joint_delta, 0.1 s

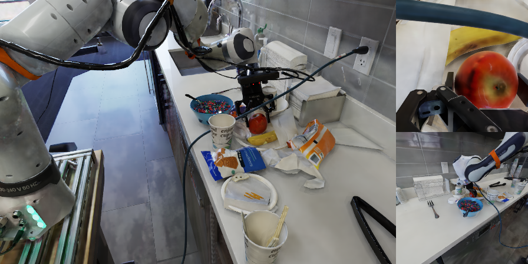R joints 24 62 5 -63 -35 108 -39, 679 225 36, 5 -51 -86, -99 11 -12, 75. Camera 300 -542 560, 16 82 -55, 97 -22 -5

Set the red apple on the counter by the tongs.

R499489501485499503504459
